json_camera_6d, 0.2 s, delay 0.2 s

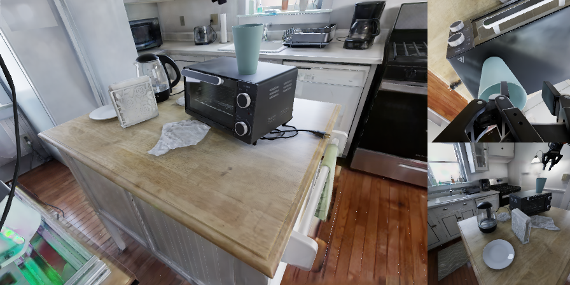R 11 -372 534, 23 68 69, -35 -60 72, 43. Camera 391, -8 -83 -55
{"arm": {"position": [0.011, -0.372, 0.534], "rotation": [-0.907, 0.410, -0.098, -0.350, -0.604, 0.716], "gripper": 0.043}}

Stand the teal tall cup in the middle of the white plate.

{"arm": {"position": [0.055, -0.361, 0.510], "rotation": [-0.915, 0.393, -0.093, -0.332, -0.600, 0.727], "gripper": 0.043}}
